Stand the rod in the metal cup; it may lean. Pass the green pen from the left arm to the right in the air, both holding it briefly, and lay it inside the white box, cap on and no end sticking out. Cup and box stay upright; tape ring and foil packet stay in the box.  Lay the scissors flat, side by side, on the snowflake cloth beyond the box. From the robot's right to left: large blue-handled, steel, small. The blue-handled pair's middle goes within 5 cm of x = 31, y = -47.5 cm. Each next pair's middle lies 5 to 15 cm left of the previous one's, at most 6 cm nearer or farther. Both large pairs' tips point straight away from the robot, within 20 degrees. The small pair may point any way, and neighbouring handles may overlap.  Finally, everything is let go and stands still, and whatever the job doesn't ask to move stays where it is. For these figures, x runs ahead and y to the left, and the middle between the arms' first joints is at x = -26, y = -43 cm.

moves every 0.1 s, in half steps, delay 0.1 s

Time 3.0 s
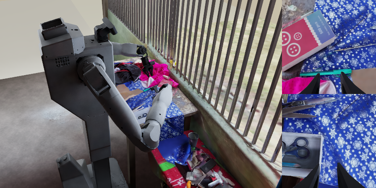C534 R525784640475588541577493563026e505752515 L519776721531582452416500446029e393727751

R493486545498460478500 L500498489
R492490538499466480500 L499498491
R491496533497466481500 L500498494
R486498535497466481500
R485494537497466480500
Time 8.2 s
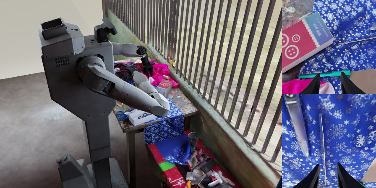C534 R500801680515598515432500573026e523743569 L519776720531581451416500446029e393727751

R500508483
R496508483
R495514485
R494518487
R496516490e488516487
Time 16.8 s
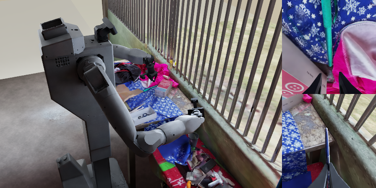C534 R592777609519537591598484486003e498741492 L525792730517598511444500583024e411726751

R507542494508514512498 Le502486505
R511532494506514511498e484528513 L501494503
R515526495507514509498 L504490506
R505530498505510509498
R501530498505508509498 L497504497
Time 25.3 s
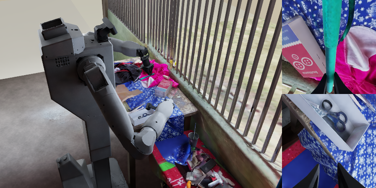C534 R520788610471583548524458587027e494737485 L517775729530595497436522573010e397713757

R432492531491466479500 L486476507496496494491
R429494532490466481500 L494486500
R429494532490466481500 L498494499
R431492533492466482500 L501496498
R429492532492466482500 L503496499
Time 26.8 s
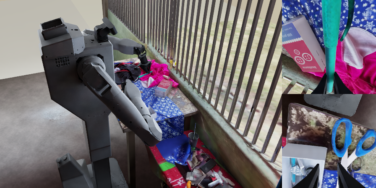C534 R472790626499600501437499577027e508754524 L515772730532595496435525572010e392709758

R469520513501494498500e532482532
R500500500500500500500
R500500500
R510492506
R502498505
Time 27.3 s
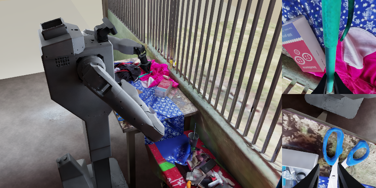C534 R468792627499600500434500576027e511753529 L515772730532595496435525572010e392709758

hold
Re485514494
R490506509507502505500
R477516515513502510500e513484494
R472524510513502511500e524474492
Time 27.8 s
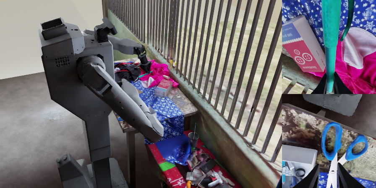C534 R465792629496600505435494576027e511753528 L515772730532595496435525572010e392709758

R491518512510504506500
R504514510507504503500
R499520502
R498528495e500498496
R498528495e500498496
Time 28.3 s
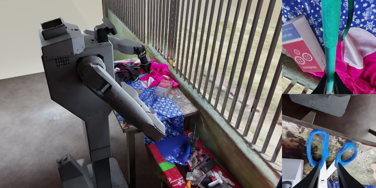C534 R463797631492599510437487576027e512751527 L515772730532595496435525572010e392709758

R500526496
R508522501
R503524499
R498526495
R494528493
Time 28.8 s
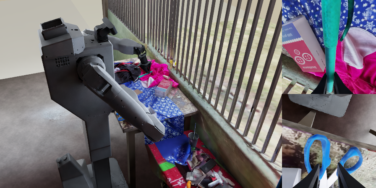C534 R464802631493599510437488576027e512752527 L515772730532595496435525572010e392709758

R496528494
R500526496e475518488
R500526496e473520487
R494518493
R496510494
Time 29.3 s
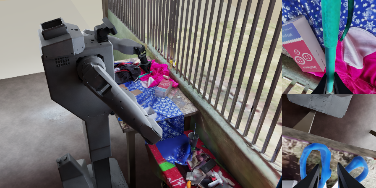C534 R463808631493599510437488576027e508754525 L515772730532595496435525572010e392709758

R500504496498500499474
R501504496498500499474
R499504497500500500485
R499504497500500500485
R500502496500500500485
R504482500
R511462500
R519432506
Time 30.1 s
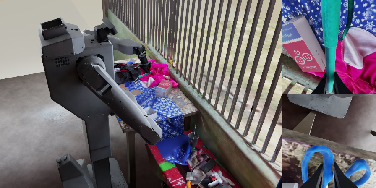C534 R463807630492599509437488577016e508754525 L515772730532595496435525572010e392709758

R528406516
R529412518
R521432513e547458523
R509464506e535468516
R507480505
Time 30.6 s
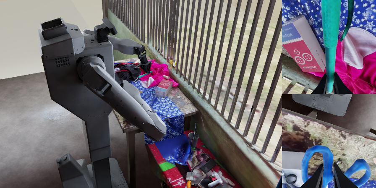C534 R467792631492599508437489577016e514749527 L515772730532595496435525572010e392709758

R507488509
R499494504
R499494504
R499494504
R499494504
R499496504
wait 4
R521498502500502500490
R542498504
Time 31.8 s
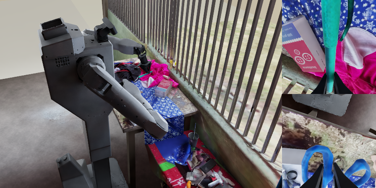C534 R468790632492599509437488577016e517747528 L515772730532595496435525572010e392709758

R567500505498506499490
R584506501497510497490e533452483
R587506502499510497490e534448484
R589500503499508497490
R589500503499508497490
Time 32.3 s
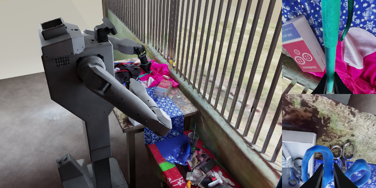C534 R483790634492599510441487579016e522739526 L515772730532595496435525572010e392709758

R582504500496508499490
R580504499496508499490
R583502503499508497490
R585500503501508498490e516468491
R584502501498508499490e516468493
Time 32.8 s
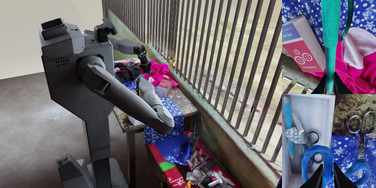C534 R500790636493599511445487583016e525734524 L515772730532595496435525572010e392709758

R585500502498510499490
R585500503499510497490
R581500502498508499490
R582502500498508499490
R583500503499508497490
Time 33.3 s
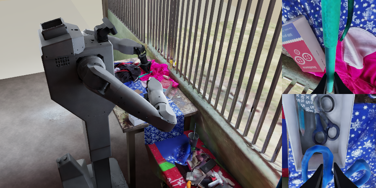C534 R518791637493599510450488586016e527730524 L515772730532595496435525572010e392709758

R583500503499508497490
R581504502500508500490
R580508504500510500490
R562532501498506499490
R538550502
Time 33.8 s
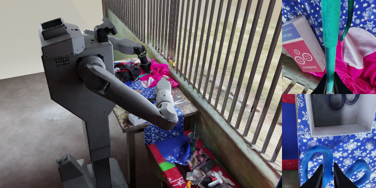C534 R536793638495599510456488589016e528728525 L515772730532595496435525572010e392709758

R516542502e488524508
R500542496e486526503
R493544495
R499540497
R504534495
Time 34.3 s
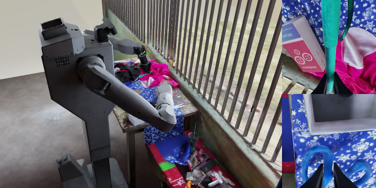C534 R538802639495599510456488589016e527732527 L515772730532595496435525572010e392709758

R503522497
R501520496
R501520496
R500522496
R500522496
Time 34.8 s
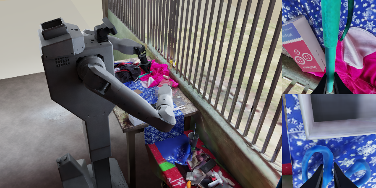C534 R539805639495599511456488589016e526734527 L515772730532595496435525572010e392709758

R500522496
R500518496
R500512496499502502514
R501506496499502502512
R500508496499500502511
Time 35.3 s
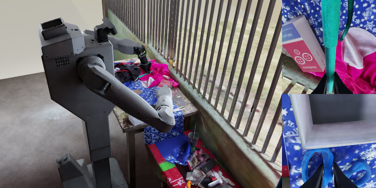C534 R538807640495599512456487589025e525735528 L515772730532595496435525572010e392709758

R501510492
R501508492
R503506493
R503506493
R502506494
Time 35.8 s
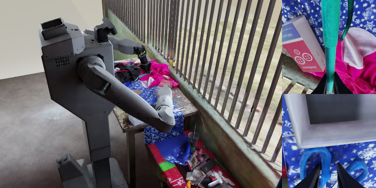C534 R538807640494599512456487589026e526734527 L515772730532595496435525572010e392709758

R502506494
R501506496
R501506496
R502506494
R502506494
R502506494
R501506496
R502484494
R503460493
R499426497
R497398503
R484404518504496495505
R465428523502492494505
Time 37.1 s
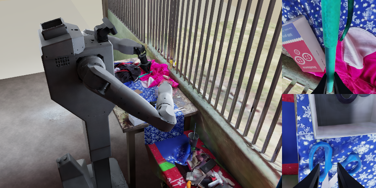C534 R537794638495599509456489589027e527731527 L515772730532595496435525572010e392709758

R440466528499488497500
R423488532498484499500
R419492537498484499500
R422488538501486498500
R426490535501486498500
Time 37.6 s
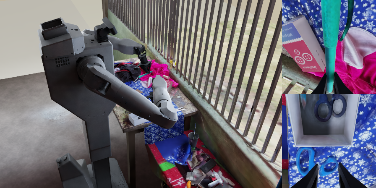C534 R524790643496600506448493585030e529731531 L515772730532595496435525572010e392709758

R425492533499486497500
R422492534498486499505
R421492536498486499505e515492553
R421490536500486500500e517486556
R430486535500484496500
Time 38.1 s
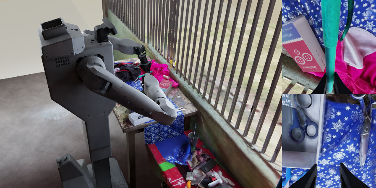C534 R504793648497600500438498579033e530733543 L515772730532595496435525572010e392709758

R436480541501486496500
R437490535501486498500
R450494523500490500500
R470508516e504496527
R481520514e501498520
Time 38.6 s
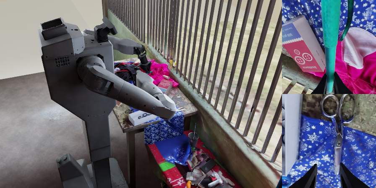C534 R493791655499600500432499574033e530734553 L515772730532595496435525572010e392709758

R487524512
R495512513
R493508512
R492510510
R494512509
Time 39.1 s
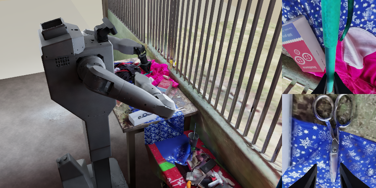C534 R492796657500600500432500574033e530735555 L515772730532595496435525572010e392709758

R493512508
R493512508
R493510508
R493504506e491514501
R494498504e492512499
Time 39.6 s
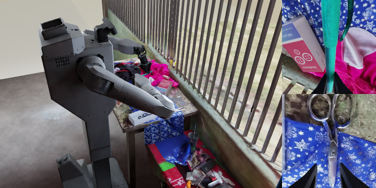C534 R492800657500600500432500574033e529737556 L515772730532595496435525572010e392709758

R492498503
R497496503
R499492504
R499494504
R500494504
R499496502
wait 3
R498512506
R498524510500498500500
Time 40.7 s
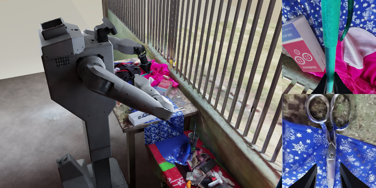C534 R491800658499600500432499574033e527738556 L515772730532595496435525572010e392709758

R496530509
R497534503
R494532498e481528494
R497530497e478530491
R493532495
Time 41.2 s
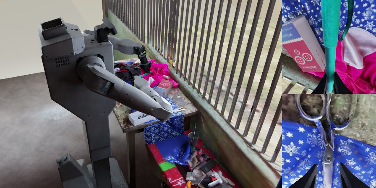C534 R491805660499600501431499573033e526741557 L515772730532595496435525572010e392709758

R497530497
R501518498
R499510497
R499508497
R499508497
R499508497500500500467
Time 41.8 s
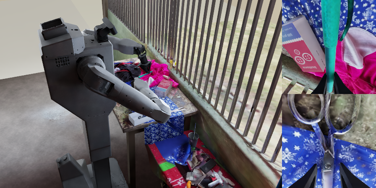C534 R491808660499600501432499573033e524744556 L515772730532595496435525572010e392709758

R499508497500500500467
R496508499500500500480
R497508497500500500484
R497508497500500500484
R497508497500500500484
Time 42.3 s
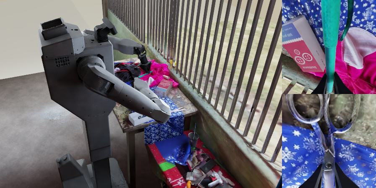C534 R491808660500600501431499573018e524743556 L515772730532595496435525572010e392709758

R497486497
R497464497
R499446497
R501438503
R513456505
R512478503
R507494498
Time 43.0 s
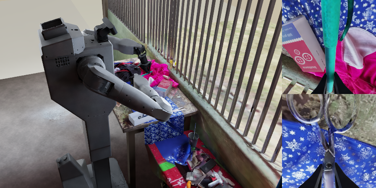C534 R490799660500600502431498572018e526741557 L515772730532595496435525572010e392709758

R503496497
R503496497
R503496497
hold
hold
hold
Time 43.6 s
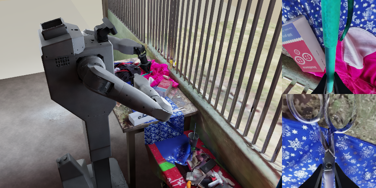C534 R490799659500600501431499573018e526741556 L515772730532595496435525572010e392709758

hold
R519500507500504500490
R538500513500510500490
R561498520500514500490
R576496526501516498490
R578496527501516498490e516474513
R574498525500516500490e518472516
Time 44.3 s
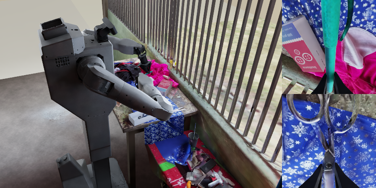C534 R500800662499600501438499579018e527739557 L515772730532595496435525572010e392709758

R574496525500516500490
R575496523501516498490
R570496524501516498490
R569496521500516500490
R572496520502516501490
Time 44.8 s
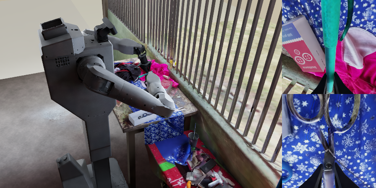C534 R519800666499600500451500587018e530735559 L515772730532595496435525572010e392709758

R574494519503516499490
R574496514501514498490e514476514
R572496514500514500490e514474514
R574492514501516498490
R568494512501514498490
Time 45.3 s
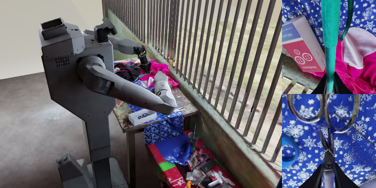C534 R537800669499600500463500593018e532731561 L515772730532595496435525572010e392709758

R545496511503510499490
R524512510
R512522509
R506528507
R507528505499502502490
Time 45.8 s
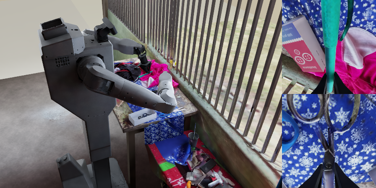C534 R544802670500600502468498595018e532731563 L515772730532595496435525572010e392709758

R501520503
R499516504
R499516504
R498516506
R498518506
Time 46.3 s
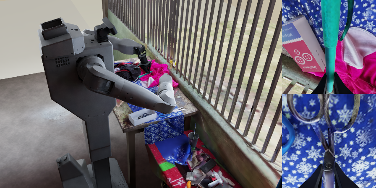C534 R545806670499600501469499595018e531732563 L515772730532595496435525572010e392709758

R498518506
R496514505
R497508503500498500514
R497506503500498500512
R497504503500498500511
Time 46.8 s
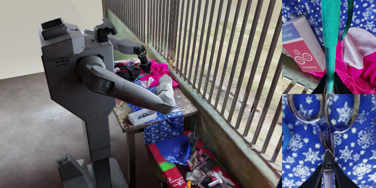C534 R545808670500600501469499595022e530733564 L515772730532595496435525572010e392709758

R497504501
R497504501
R497504501
R497504501
R497504501
R497504501
R497504501
R497504501
R497504501
R497504501
R497504501
hold
R497482501
R498460499
R501424496
R506396496
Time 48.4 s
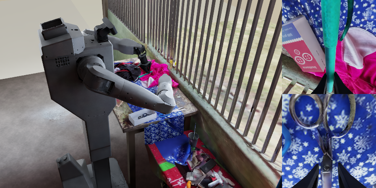C534 R541804670498600500467500594028e531732563 L515772730532595496435525572010e392709758

R507398483
R497418471502498494500
R473456453499492497490
R461484441496490499490e512472447
R458496438496490499494e511474446
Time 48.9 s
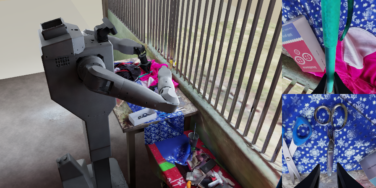C534 R537789664499600500463499593018e535725556 L515772730532595496435525572010e392709758

R462492440497492497500
R468482446501494496500
R464488445499492497500
R461494441499490497500
R459496441497490497500
